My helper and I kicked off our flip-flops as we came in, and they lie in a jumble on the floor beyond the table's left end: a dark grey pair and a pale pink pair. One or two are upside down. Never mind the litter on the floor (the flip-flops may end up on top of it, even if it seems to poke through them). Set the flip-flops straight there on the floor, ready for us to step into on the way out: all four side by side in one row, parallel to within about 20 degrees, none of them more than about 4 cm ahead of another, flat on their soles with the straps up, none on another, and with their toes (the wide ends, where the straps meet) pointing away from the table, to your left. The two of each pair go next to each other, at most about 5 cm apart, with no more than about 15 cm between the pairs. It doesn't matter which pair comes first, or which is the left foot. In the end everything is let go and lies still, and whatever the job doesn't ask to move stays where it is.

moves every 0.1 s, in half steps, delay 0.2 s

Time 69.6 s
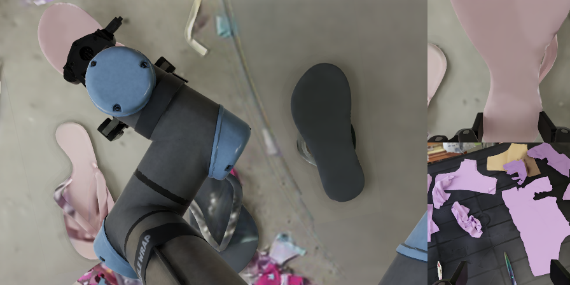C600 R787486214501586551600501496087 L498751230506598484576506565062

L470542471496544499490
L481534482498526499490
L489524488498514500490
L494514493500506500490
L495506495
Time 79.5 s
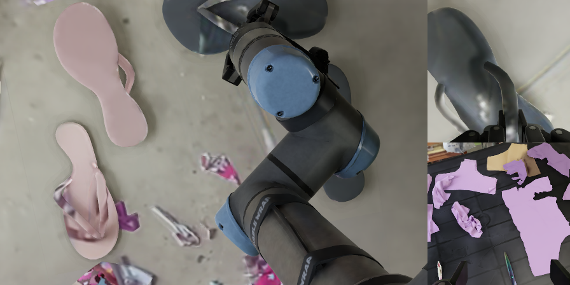C600 R787486214501586551600501496087 L540750260500597522454520413016

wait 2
L501518498
L501538496500496498490
L501548496
L501552496
L501540496498498500524
L499526496498498500524
L500516498498498500524
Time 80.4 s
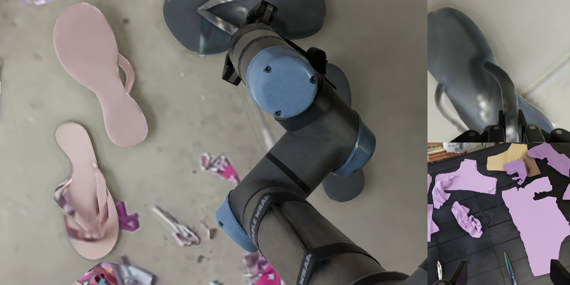C600 R787486214501586551600501496087 L541755260500597522455520413016

L500508498500500500524
L500504498500500500516
hold
hold
hold
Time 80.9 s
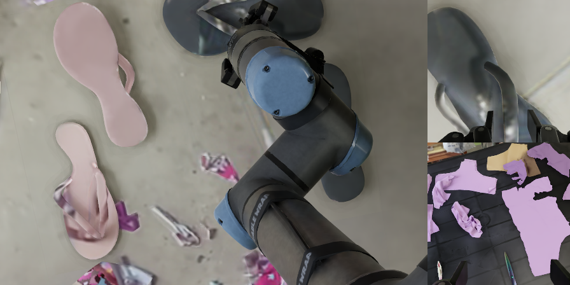C600 R787486214501586551600501496087 L541757260500598522455520413040

hold
L500474494
L503448489498502500500
L524414463497514503515
L539388441494528508515
L567382407488546511530
L589384380485560514530
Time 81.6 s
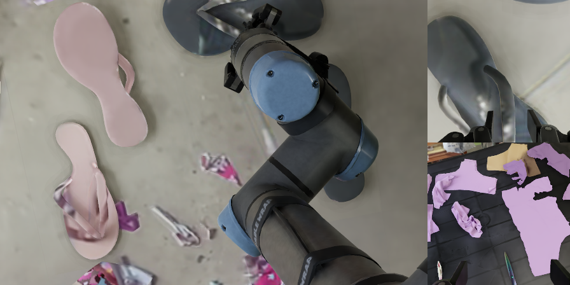C600 R787486214501586551600501496087 L542751257500598521452519414040

L606388364483570515527
L615392353481576515525
L621394350481578513517
L621396350481578513516
L613402360482574511508
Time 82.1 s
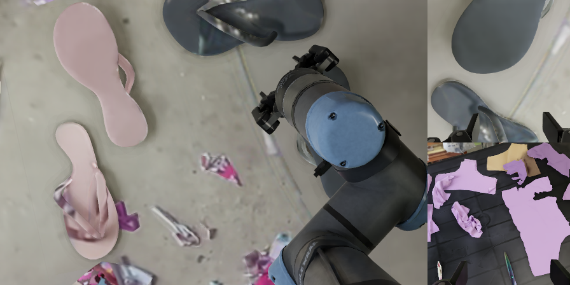C600 R787486214501586551600501496087 L557735237499599513426508433080

L603410371484568508507
L583426394485556506500
L565440415489546505500
L543458444493530504500
L527474466495518503500
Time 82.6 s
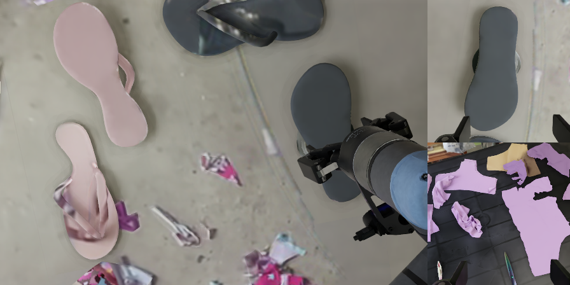C600 R787486214501586551600501496087 L573723218498600505407500463088

L513484484496510501500
L505490495
L500494500
L500496500
hold
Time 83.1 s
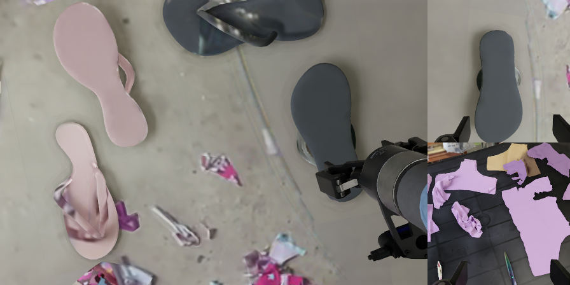C600 R787486214501586551600501496087 L576720213498600503405498470088

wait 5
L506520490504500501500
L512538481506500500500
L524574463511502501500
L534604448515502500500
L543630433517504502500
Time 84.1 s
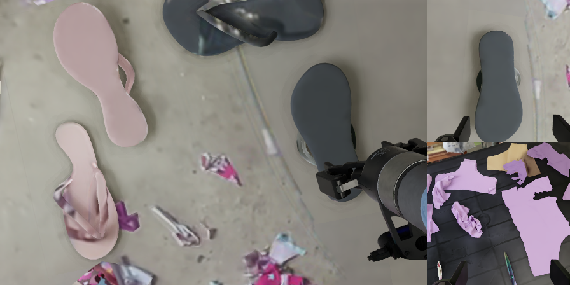C600 R787486214501586551600501496087 L577722212497600504404498471088

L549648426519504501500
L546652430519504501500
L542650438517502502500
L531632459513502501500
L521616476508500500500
